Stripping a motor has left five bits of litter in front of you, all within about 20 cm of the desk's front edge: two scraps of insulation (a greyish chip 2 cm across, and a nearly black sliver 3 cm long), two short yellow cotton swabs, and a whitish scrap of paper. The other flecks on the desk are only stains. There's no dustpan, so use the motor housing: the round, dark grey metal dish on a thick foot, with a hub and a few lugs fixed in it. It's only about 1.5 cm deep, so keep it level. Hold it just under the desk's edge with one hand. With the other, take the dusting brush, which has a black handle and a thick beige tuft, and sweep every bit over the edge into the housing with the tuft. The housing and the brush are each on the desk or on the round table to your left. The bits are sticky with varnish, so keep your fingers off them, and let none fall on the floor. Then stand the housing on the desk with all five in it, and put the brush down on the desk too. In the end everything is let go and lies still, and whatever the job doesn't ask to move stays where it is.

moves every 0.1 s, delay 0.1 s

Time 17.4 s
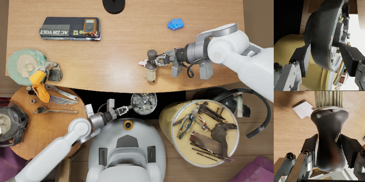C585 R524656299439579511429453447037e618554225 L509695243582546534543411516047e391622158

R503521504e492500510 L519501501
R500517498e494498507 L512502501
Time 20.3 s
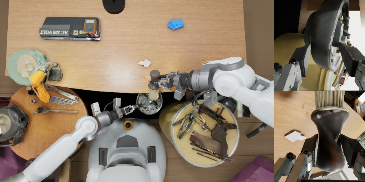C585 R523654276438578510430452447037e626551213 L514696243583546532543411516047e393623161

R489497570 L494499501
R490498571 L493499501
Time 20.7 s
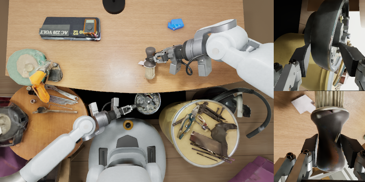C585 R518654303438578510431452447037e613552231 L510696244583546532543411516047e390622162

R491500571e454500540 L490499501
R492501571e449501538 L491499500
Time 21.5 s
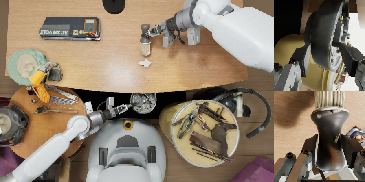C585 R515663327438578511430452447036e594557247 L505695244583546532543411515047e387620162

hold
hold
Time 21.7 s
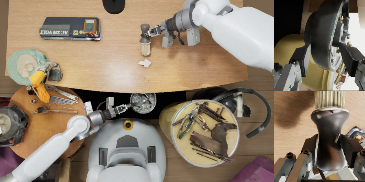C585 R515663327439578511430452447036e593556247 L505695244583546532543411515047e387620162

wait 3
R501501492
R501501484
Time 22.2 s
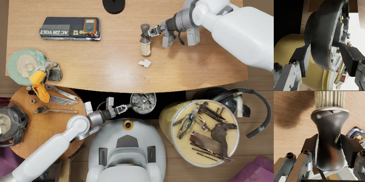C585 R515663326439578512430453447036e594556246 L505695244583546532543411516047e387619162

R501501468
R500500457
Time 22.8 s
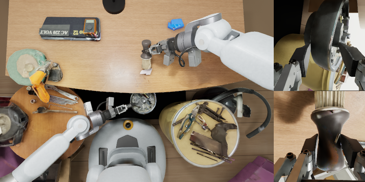C585 R516663304439578512429453447036e609551236 L505695244583546532543411516047e387619162

R499500450
R499500451
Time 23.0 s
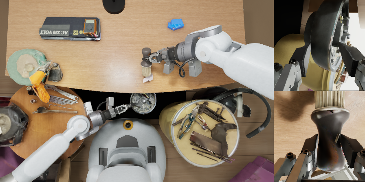C585 R516663294439578512429453447036e613550231 L505695244583546532543411516047e387619162

R499500458
R499500464
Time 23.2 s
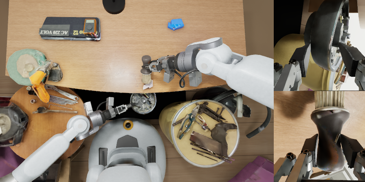C585 R516663286439578512429453447036e616550227 L505695244583546532543411516047e387619162

R500500471
R500500474e512504485
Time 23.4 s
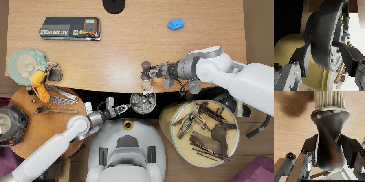C585 R516663280439578512430452447036e619550224 L505695244583546532543411516047e387619162

R500500477e511505486
R500499477
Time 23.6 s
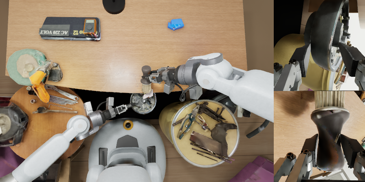C585 R516663276439578512430453447036e621550221 L505695244583546532543411516047e387619162

R500499478
R500500478
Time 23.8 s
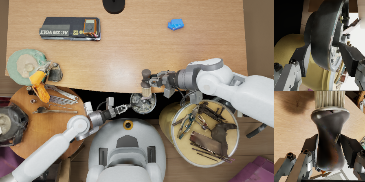C585 R516663271439578511430453447036e623551218 L505695244583546532543411516047e387619162

R500486483
R498470489
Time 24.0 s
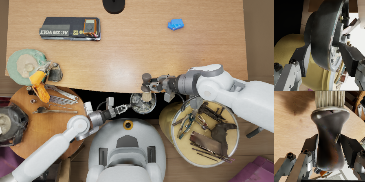C585 R517662267439579510429453448036e624550216 L505695244583546532543411516047e387619162

R514468505
R532475516
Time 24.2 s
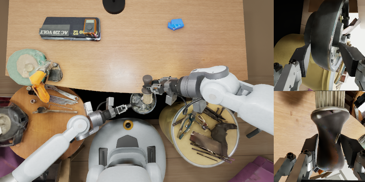C585 R518656266438578510430452447036e627548212 L505695244583546532543411516047e387619162

R542481524e514496472
R540483523
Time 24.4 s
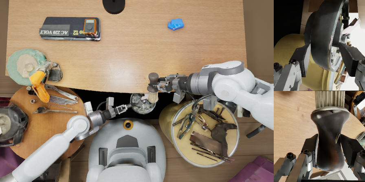C585 R527652270439578510430452447036e629547206 L505695244583546532543411516047e387619162

R528486519
R519490515
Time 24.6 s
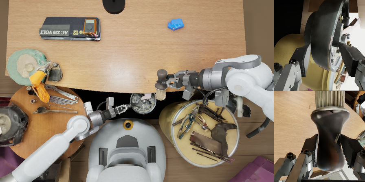C585 R534650273439578511430452447036e630546203 L505695244583546532543411516047e387619162

R508494507
R503497505
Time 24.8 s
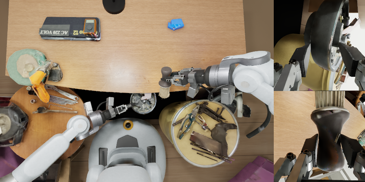C585 R536649274439578511430452447036e631546202 L505695244583546532543411516047e387619162

R499498502
R499497502
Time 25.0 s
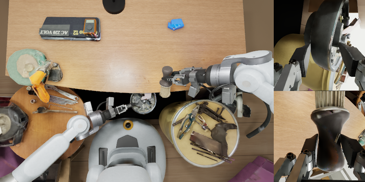C585 R536649274439578511430452447036e631546202 L505695244583546532543411516047e387619162

R499497502
R499498502
R500498501
R500499501
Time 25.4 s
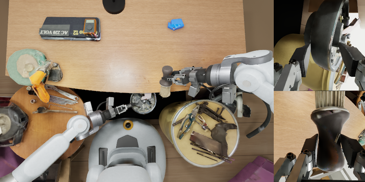C585 R536648275439578511430452447036e631546202 L505695244583546532543411516047e387619162

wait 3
R502502503501497499490 L499500493
R505505507502493499490 L498499486
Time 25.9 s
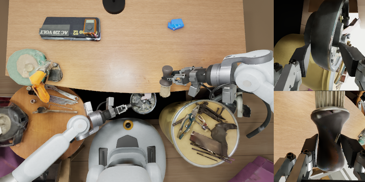C585 R536648275439578510431453445036e631546203 L505695243583545532543411516047e387619161

R512510514503487498490 L496499473
R518514519504483496490 L495498465
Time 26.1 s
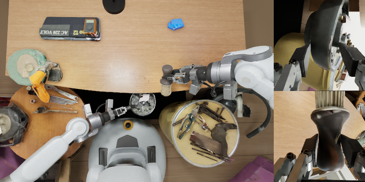C585 R537650277438579506436455437036e629545207 L504695239583545533543411515047e385617158

R525515524503479493490 L495491467499502500490
R529514526502477490490e471486545 L496483474
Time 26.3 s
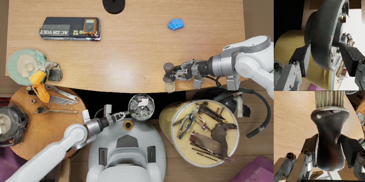C585 R541653280442581497446459427036e625544214 L502694231583546531543411516047e382613155

R531511528501478487490e466483546 L496465491
R533510525500478485490 L496454500
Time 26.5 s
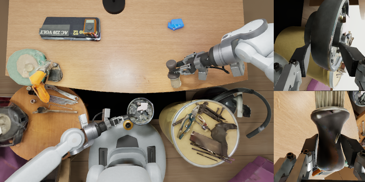C585 R547655284450586488456463418036e619541223 L500689228583547530544412517047e378609154

R532511522499479483490 L496447513e487483495
R531511521498481481490 L496449517501499499490e491487496
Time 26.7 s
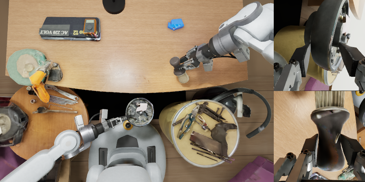C585 R553657288463591480466467412036e611538232 L499679231583547531544411516047e375606153

R528512519497482480490 L494457526501497499490
R528513518497483479490 L492464533501496500490
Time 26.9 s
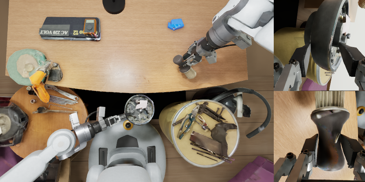C585 R559659291480594473475469408036e602537240 L498670235583546532542411517047e374604154

R527515515498484478490 L489474542501494501490
R527515513498484478490 L488481546502493500490
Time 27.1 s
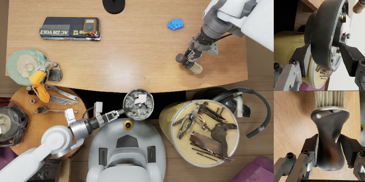C585 R564662294498595470481470406036e592537247 L496664243581546536542411519047e373604156

R525515511497485477490 L488490549501493500490
R524515512497485477490 L486497550500493501490
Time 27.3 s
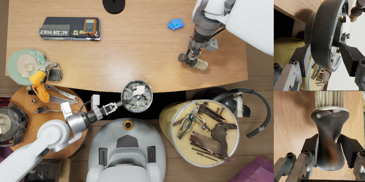C585 R569665296517593469488470405036e582538252 L494661253580546540541411521047e375606158

R522515510498486476490 L485500551501493501490e515520515
R522515509499486475490 L485502551501494500490e516520516
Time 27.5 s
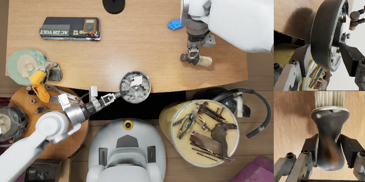C585 R574668299536588470493470405036e571542256 L492661263577546544540411522047e377610161

R515516506499490483490 L487507541500495500490
R510516503500495490490 L488512532500495501490
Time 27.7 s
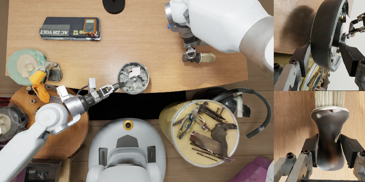C585 R576671299550582472497469405036e563546258 L489661272576545547539411523047e380613164

R509515503500498495490 L494517516
R504517501 L498518507
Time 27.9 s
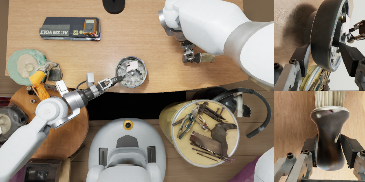C585 R578674300554580473497470405036e560550259 L488664276575545549539411524047e382615166

R503516501 L499518502
R503514501 L500516501
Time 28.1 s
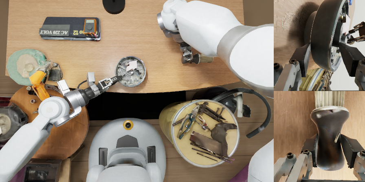C585 R578678300554580472497469405036e559553259 L488667276575546548539411524047e383616166

R502508501501500499519 L499510501500500500528
R502503501501500500519 L500505501500500500528e497498505
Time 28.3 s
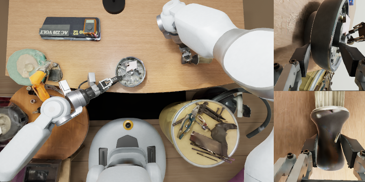C585 R578679300554580473497470405037e559555259 L488669276575545548538411524049e383616166

R501501501500500500516 L499505500499500501524e496497505
R501501500500500500506 L497505500499500501508
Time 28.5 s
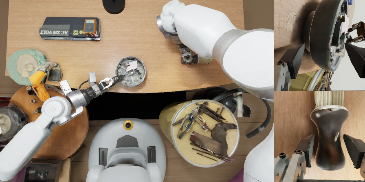C585 R578679300554580473497470405053e559555259 L489669276575545548538410524072e383616167

L497505500
L498505500
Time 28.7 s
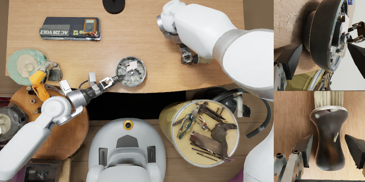C585 R578680300554580473497470405053e559555259 L489669276575545548538411524073e382616167

L499503500
L499502500
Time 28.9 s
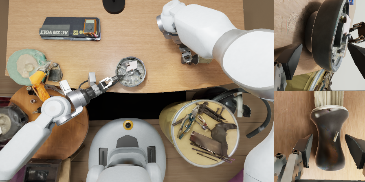C585 R578680300554580473497470405053e559555259 L488669276575545548538411524073e382616167

hold
hold
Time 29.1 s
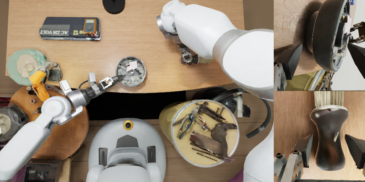C585 R578680300554580473497470405053e559555259 L488670276575545548538411524073e382615167

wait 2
R498496501 L496498497
R495492502 L492495494
R490482505 L485487488
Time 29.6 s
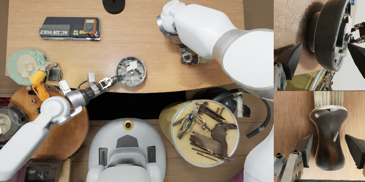C585 R578678301554580473497470405053e559554259 L486670275575546548539411524073e380614166

R485476507 L480482485
R485472508 L479476485
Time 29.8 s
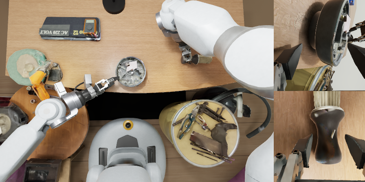C585 R576674302554580473497470405053e558551259 L481666273575546548539411525073e377609164

R486471506 L482472485
R490477504 L489477489
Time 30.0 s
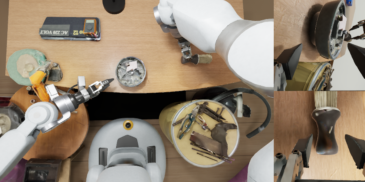C585 R573668303554580473497470405053e557548259 L477661270575546548539411525073e372604162

R492485503 L494484492
R496493501 L499491495
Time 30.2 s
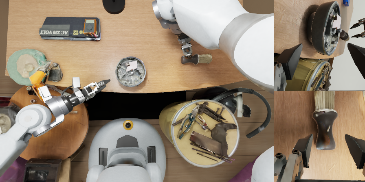C585 R572665304554580473497470405053e556545259 L475658268575546548539411524073e370600160

R497497500 L500496499
R498499500 L502498499
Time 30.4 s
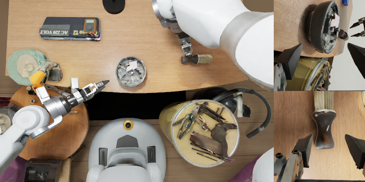C585 R572664304554580473497470405053e556545259 L475658268575546548539411524073e369599160

R498500500 L501498499
R498500500 L501499499
R498499500
R498499500
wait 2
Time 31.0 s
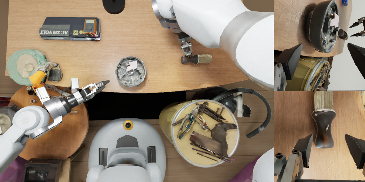C585 R571664304554580473497470405053e556545259 L475657268575546548539411524073e369599160

hold
hold
